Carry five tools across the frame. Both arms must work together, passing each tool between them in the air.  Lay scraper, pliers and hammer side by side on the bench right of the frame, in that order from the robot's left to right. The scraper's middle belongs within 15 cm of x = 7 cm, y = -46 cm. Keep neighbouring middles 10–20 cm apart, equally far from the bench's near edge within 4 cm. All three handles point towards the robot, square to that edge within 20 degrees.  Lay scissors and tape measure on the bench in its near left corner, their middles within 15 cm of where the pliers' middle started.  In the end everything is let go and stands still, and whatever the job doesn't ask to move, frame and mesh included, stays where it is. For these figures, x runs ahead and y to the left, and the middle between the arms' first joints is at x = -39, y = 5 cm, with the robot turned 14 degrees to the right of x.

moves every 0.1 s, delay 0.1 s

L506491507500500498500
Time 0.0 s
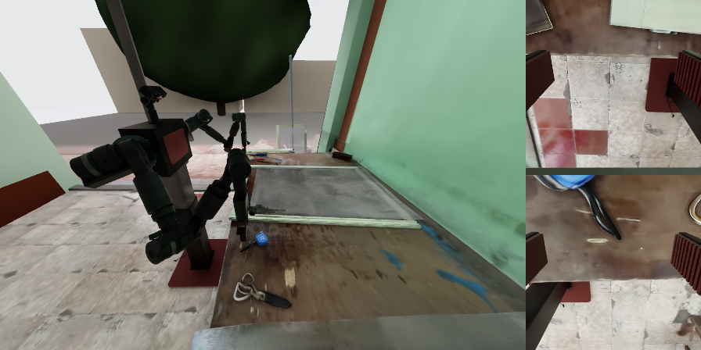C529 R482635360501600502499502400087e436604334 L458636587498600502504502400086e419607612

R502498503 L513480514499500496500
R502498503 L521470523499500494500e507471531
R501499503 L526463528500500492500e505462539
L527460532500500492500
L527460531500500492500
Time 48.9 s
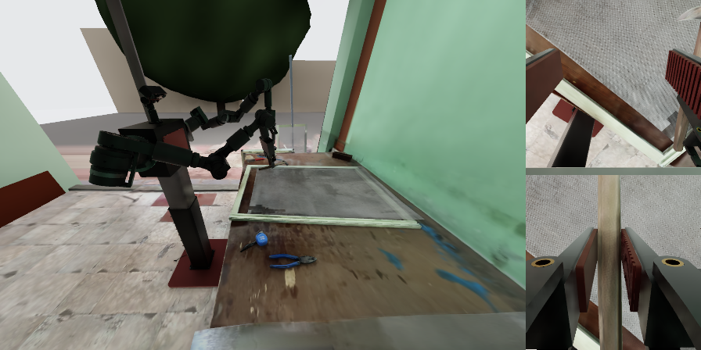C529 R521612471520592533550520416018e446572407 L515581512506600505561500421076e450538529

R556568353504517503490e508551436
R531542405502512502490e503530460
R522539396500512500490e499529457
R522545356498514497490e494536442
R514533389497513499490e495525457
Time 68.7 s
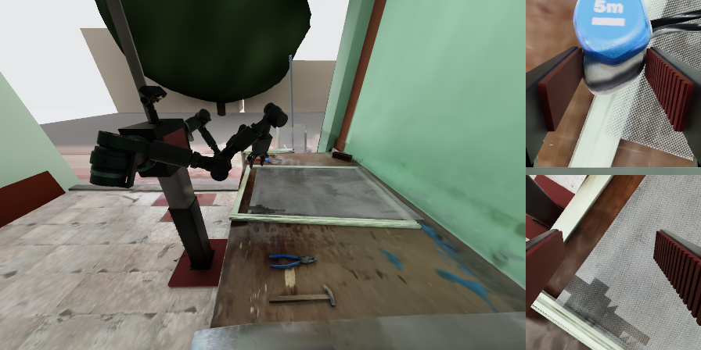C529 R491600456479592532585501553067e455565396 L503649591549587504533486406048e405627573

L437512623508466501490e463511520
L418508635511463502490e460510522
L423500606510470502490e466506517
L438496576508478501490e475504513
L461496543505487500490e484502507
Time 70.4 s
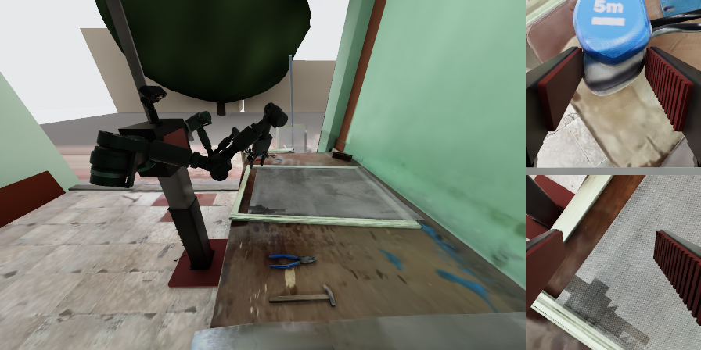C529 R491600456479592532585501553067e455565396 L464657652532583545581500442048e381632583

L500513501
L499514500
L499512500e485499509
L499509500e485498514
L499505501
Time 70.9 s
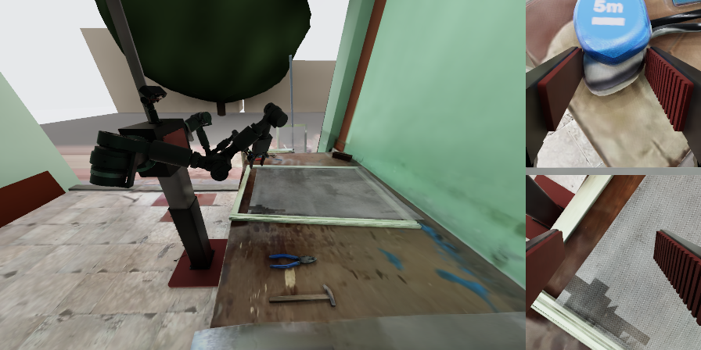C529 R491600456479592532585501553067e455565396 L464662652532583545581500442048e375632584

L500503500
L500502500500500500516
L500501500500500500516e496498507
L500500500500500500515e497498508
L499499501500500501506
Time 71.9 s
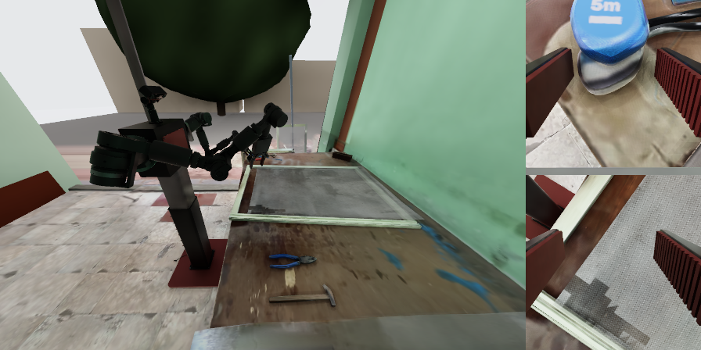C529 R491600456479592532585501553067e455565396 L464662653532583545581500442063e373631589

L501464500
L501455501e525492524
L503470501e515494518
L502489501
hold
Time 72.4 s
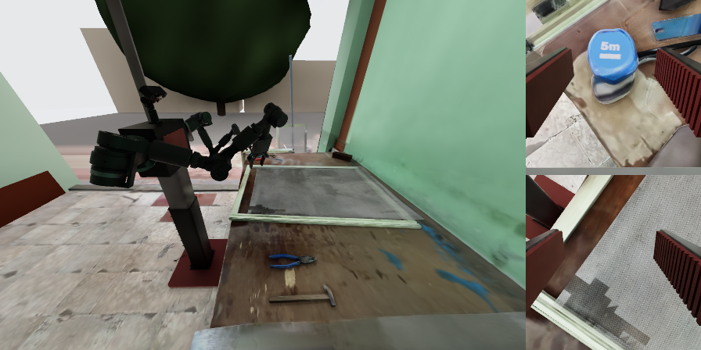C529 R491600456479592532585501553067e455565396 L464647653533583546581500442063e382629596

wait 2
L504501497500503500500e499499502
L514501488499510501500e502497508
L525502476497518503500e507494517
L532500466496525505500e511490523
L531500460496529506500e513488526
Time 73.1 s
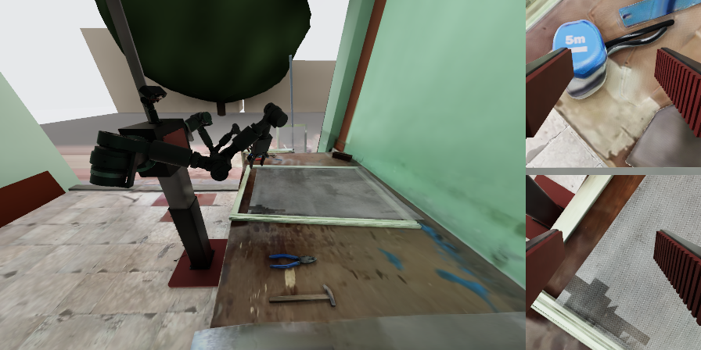C529 R491600456479592532585501553067e455565396 L471649645537586536568501427063e383628600

L526499458496529505500e511487526
L519499461497526505500e509487524
L512498468498521504500e508489520
L506499481499513503500e505493512
L502499493500505501500e502497505
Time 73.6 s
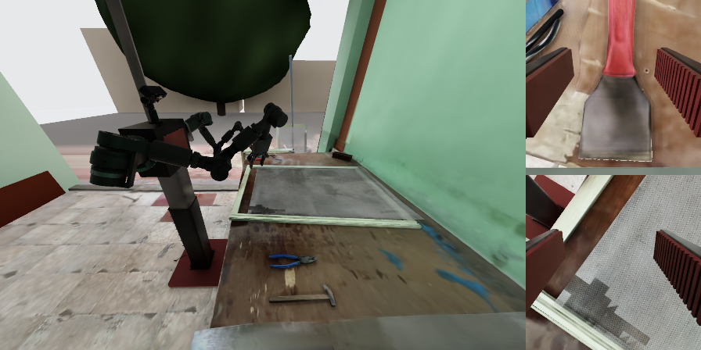C529 R491600456479592532585501553067e455565396 L482649626541590512529500404063e388622611

hold
hold
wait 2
L504504502500500500495
L508508503500500500495
L510510503
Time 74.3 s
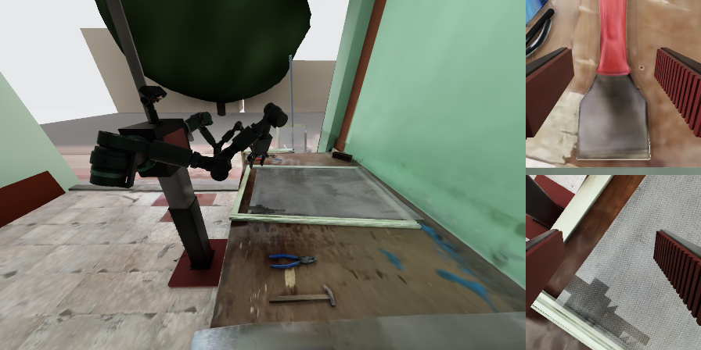C529 R491600456479592532585501553067e455565396 L483650625540591511527500404061e388622612

L510510503
L511509504
L509508503
L505510502
L501513501
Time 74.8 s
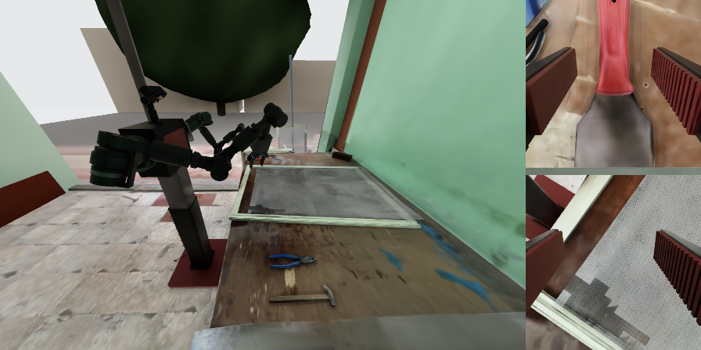C529 R491600456479592532585501553067e455565396 L488655627540591511527500404058e389622611

L499515500
L499511499
L500510500
L500511500
L500510500
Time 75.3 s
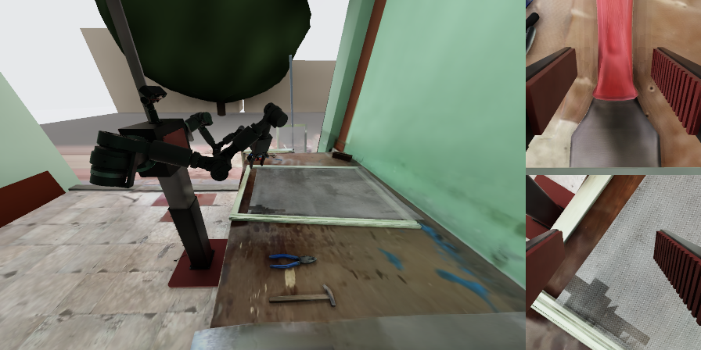C529 R491600456479592532585501553067e455565396 L488660627540591512527500404058e386623610

L499507500
L500503500500500500462
L500501500500500500462
L500500500500500500472
L500500500500500500483
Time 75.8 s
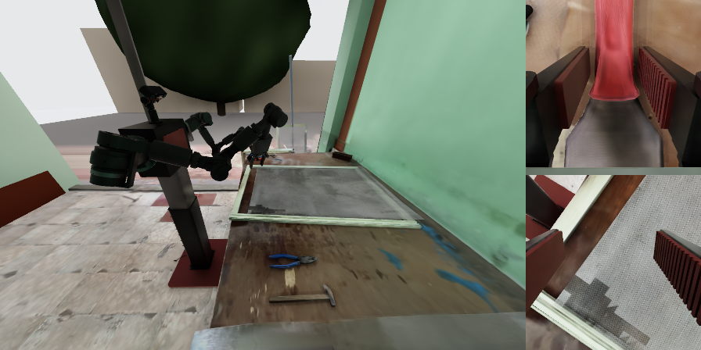C529 R491600456479592532585501553067e455565396 L488663627540591512527500404038e385623609

L500500500500500500483
L500500500500500500483
L500491500
L500482500
L501466497499503500490
L501455494498505501490
L501449483497511501490
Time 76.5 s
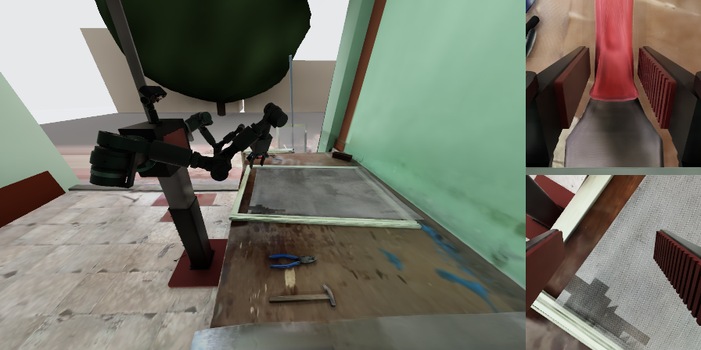C529 R491600456479592532585501553067e455565396 L488654626539591509524499403038e390621612

L501448472496516502490
L502468482497510501490
L503488496499503499490
hold
hold
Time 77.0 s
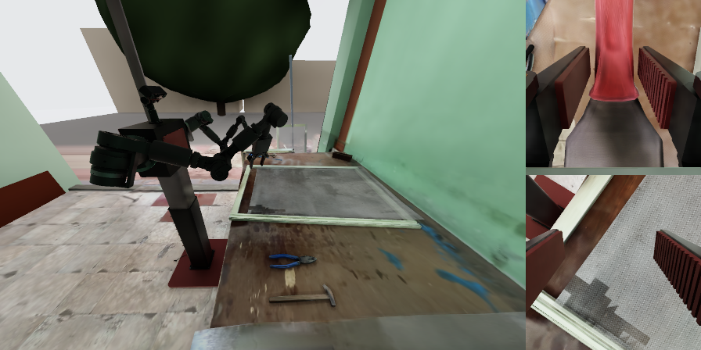C529 R491600456479592532585501553067e455565396 L488638619538592500509496401038e402615616

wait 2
L503502492499501501490e504500496
L510508468497505502490e514503485
L518513435494511503490e526506470
L524514401491517505490e537505454
L526507374491522506490e547500441
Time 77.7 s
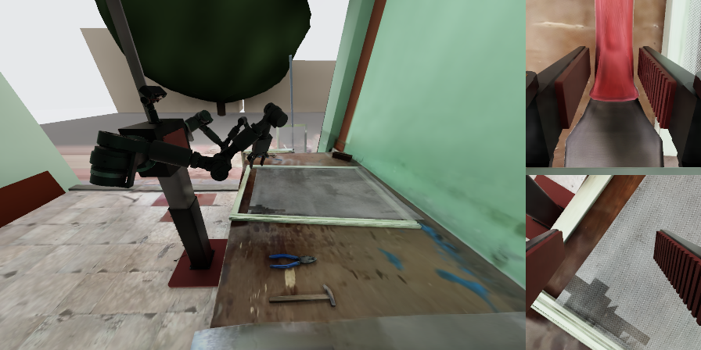C529 R491600456479592532585501553067e455565396 L493642601535593490499490401038e409616607

L523495353492526505490e551493429
L514481341494530503490e551484419
L502467338497533501490e547473414
L489455345501533498490e541463413
L478448359504532496490e531456415
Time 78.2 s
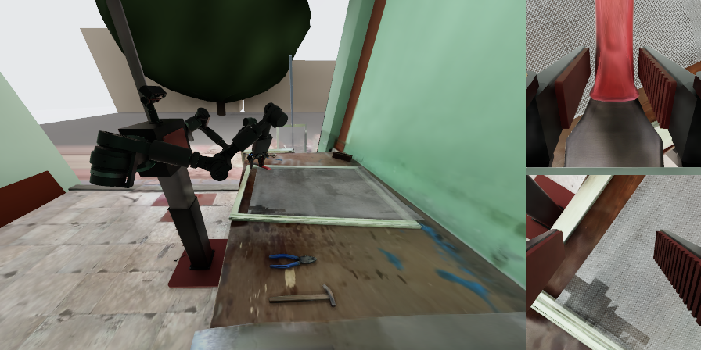C529 R491600456479592532585501553067e455565396 L499635526517593469453480414038e432609571

L470446379507529494490e522452422
L467449401508525492490e512453432
L469456424508520491490e504458445
L475467447507514493490e500467460
L484480470504509495490e499480476
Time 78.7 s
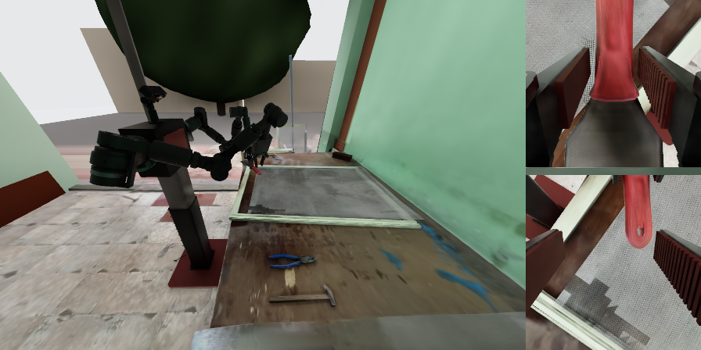C529 R491600456479592532585501553067e455565396 L485612474514595474419496441038e441588538

L493492488502504498490e499493490
L498498498
L500500500
hold
hold
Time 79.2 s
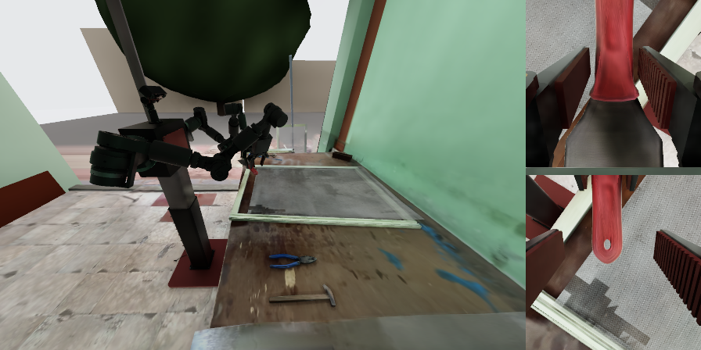C529 R491600456479592532585501553067e455565396 L482608469515596476416500446038e441583532

L504488496
L507477493500499500490
L506473493
L504475496e514475507
L502483498e514480513
L503490501
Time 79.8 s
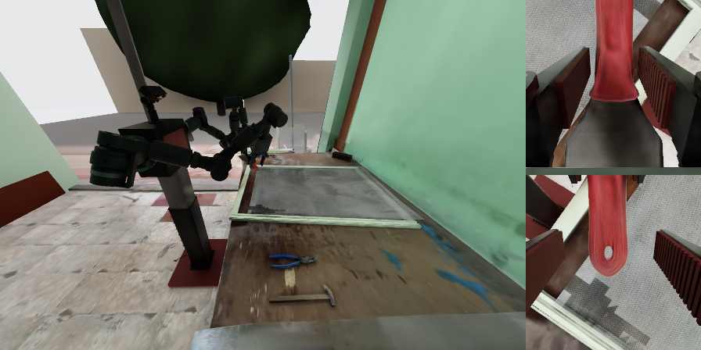C529 R491600456479592532585501553067e455565396 L484598467515596476416500445038e445574531

L501496501
hold
hold
hold
R500500500500500500460
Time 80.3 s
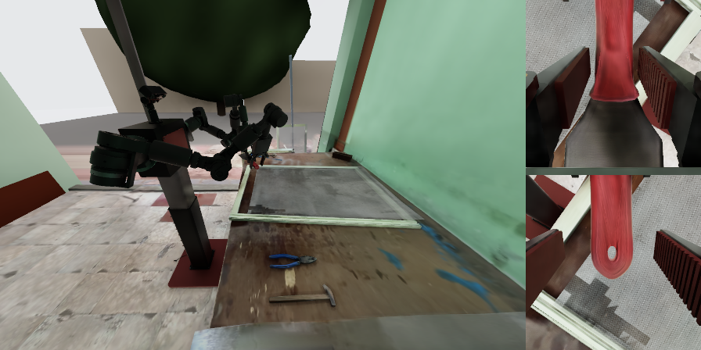C529 R491600456479592532585501553067e455565396 L484597467515596476416500445038e446571532

R500500500500500500460
R500500501500500500460
R500500500500500500478
R500500500500500500483
R500500500500500500483
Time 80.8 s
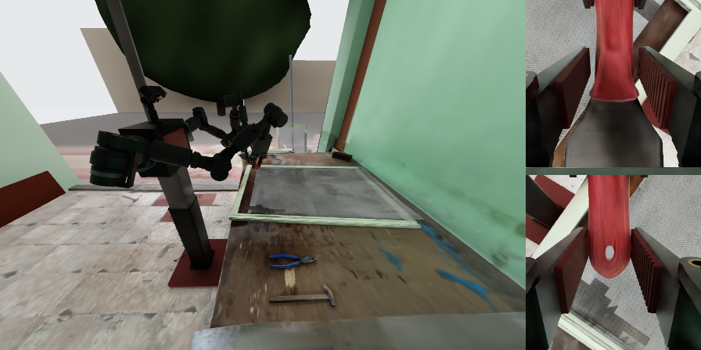C529 R491601456479592532585501553032e455565396 L484597467515596476416500445038e446571532

R500500500500500500483
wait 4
L500500500500499500515
L500500500500500500515
L500500500500500500513
L500500500500500500505
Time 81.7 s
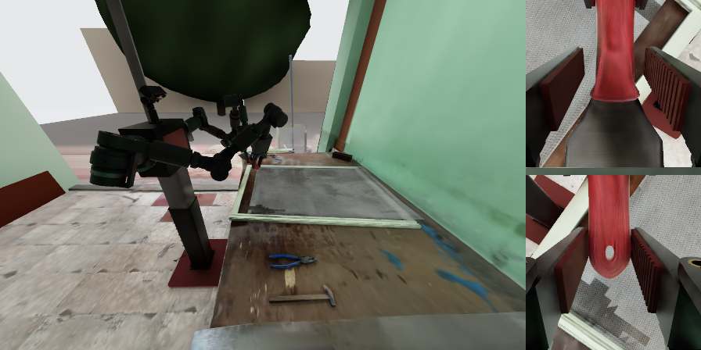C529 R491601456479592532585501553032e455565396 L484597467515596476417500445048e446571532

hold
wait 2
L498492502
L497485504
L496475506500500500529
L496468508500500500529e510474507
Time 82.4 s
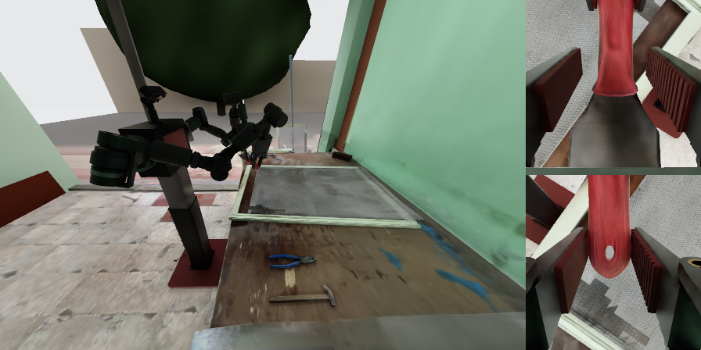C529 R491601456479592532585501553032e455565396 L484593468516596476417500445054e447569532

L497478504499500499522e508482508
L501492502500500499507
hold
hold
hold
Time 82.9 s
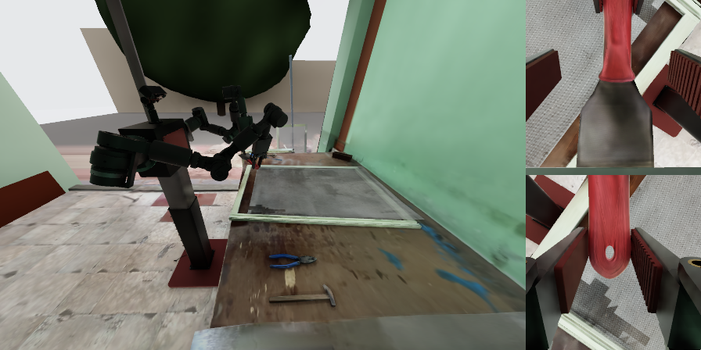C529 R491601456479592532585501553032e455565396 L483586470516596476417500444078e450563534

hold
R503502501500502500490e499503500
R511507501500509499490e497510502
R522513501501519499490e493519504
R533519498501529499490e490526507
R542525490501537499490e486532508
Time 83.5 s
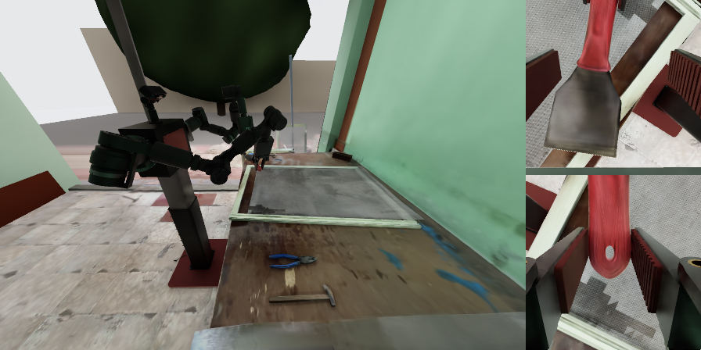C529 R498605455487593535594500534032e453570397 L483586470516596476417500444078e450563534

R548531476502544500490e482536508
R550538458502551502490e479539508
R546545437501555504490e477538507
R536552417499557505490e475537506
R522557402498557506490e474535505
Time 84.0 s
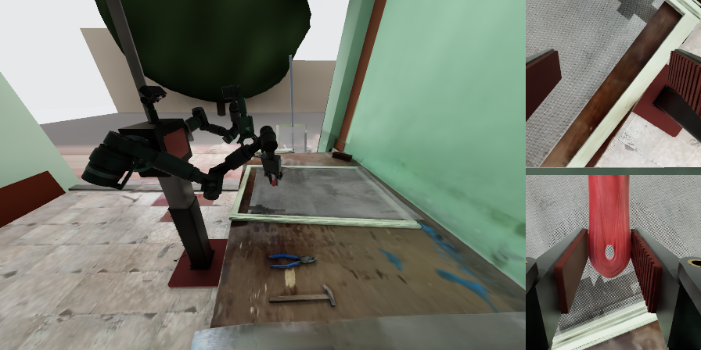C529 R522623434518592534585503448032e443588401 L483586470516596476417500444078e450563534

R504558393497555507490e474531504
R488553394495549507490e476526503
R477545406494541506490e479521502
R475534427495531504490e483516502
R481520456497518503490e489510501
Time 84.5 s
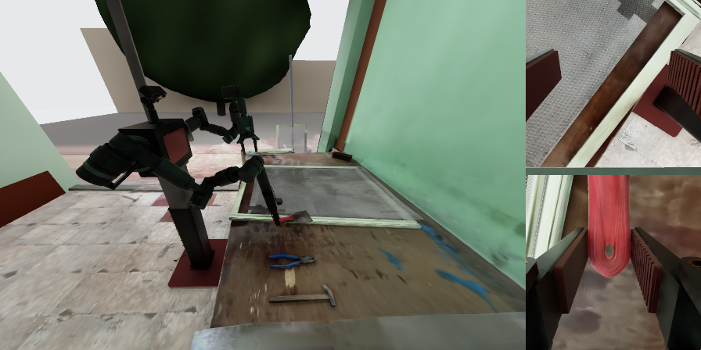C529 R520648384526596505513502401032e432601402 L483586470516596476417500444078e450563534

R491508483499507501490e496504500
R499501497
hold
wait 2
R500506500
R500512500
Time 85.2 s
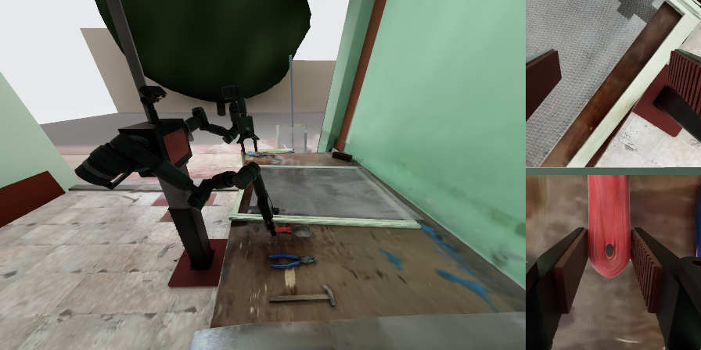C529 R516652376525597500502500400032e429604402 L483586470516596476417500444078e450563534

R500514500e495515483
R499515500e495519477
R499511498
R500510498
R500513499e496511485
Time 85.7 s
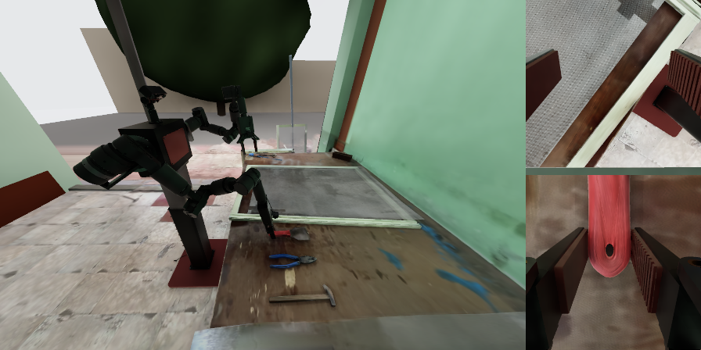C529 R516659376525597501502500400032e427610397 L483586470516596476417500444078e450563534

R500514500e495513481
R499512498
R499509499
R500505500e499506486
R500503500e501507483
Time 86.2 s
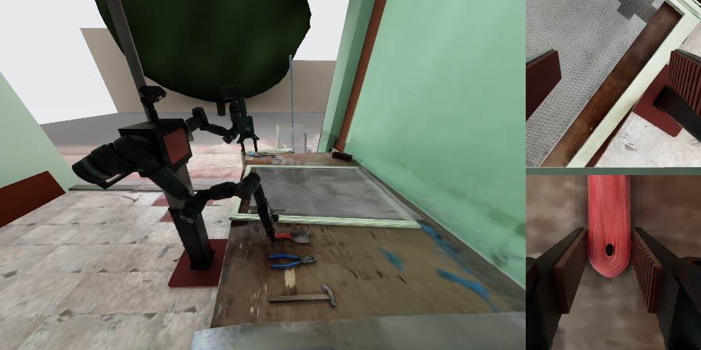C529 R516664377525597501501501400032e425613392 L483586470516596476417500444078e450563534

R500502498499499500516
R500501499499499501516
R500500499500500501514
hold
hold
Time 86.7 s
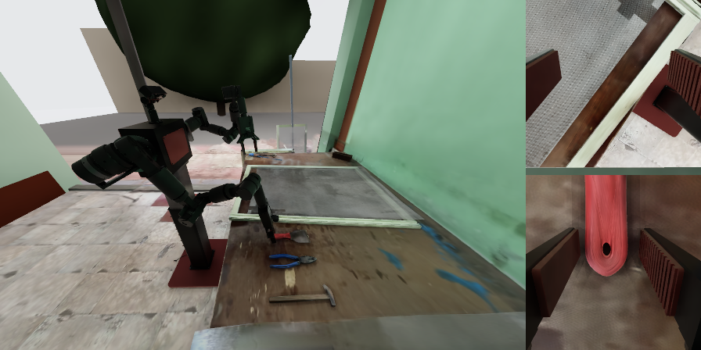C529 R516664376525597500502500400046e425615388 L483586470516596476417500444078e450563534

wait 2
R500487500
R500475500
R502458500500500499533
R502446500500500499533e525483491
R502464500500500499524e517489491
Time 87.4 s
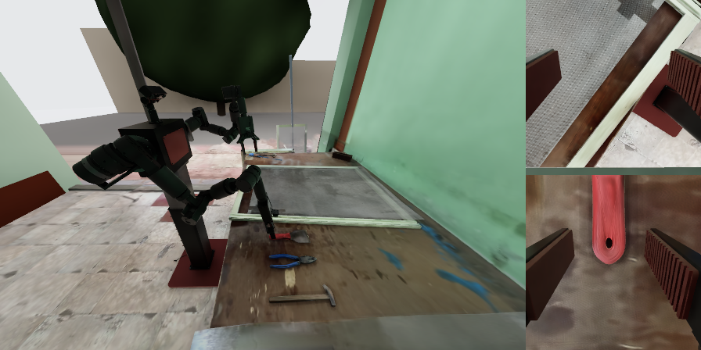C529 R515653376524597501502500400064e429612388 L483586470516596476417500444078e450563534

R502488498499500499506
hold
hold
hold
hold
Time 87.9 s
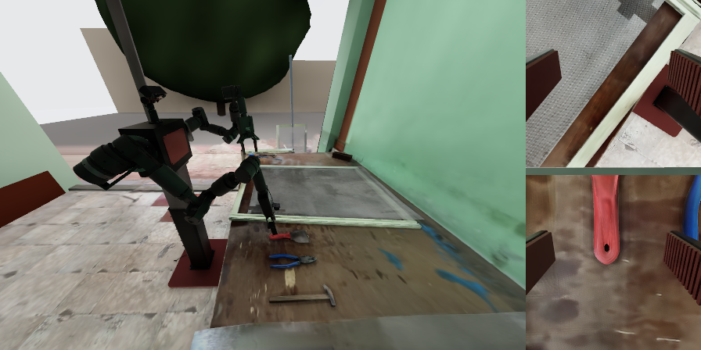C529 R517645376526597500501500400079e433609386 L483586470516596476417500444078e450563534

hold
hold
hold
hold
hold
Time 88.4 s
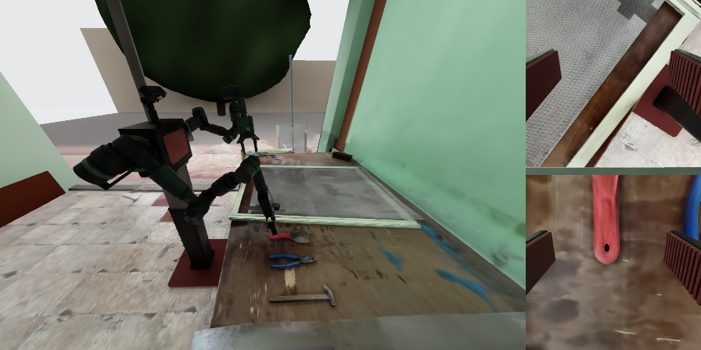C529 R517645376526597500501500400079e433609386 L483586470516596476417500444078e450563534

hold
hold
hold
hold
hold
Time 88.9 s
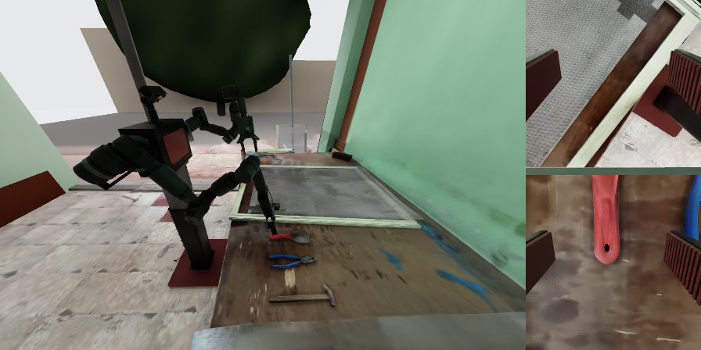C529 R517645376526597500501500400079e433609386 L483586470516596476417500444078e450563534

done
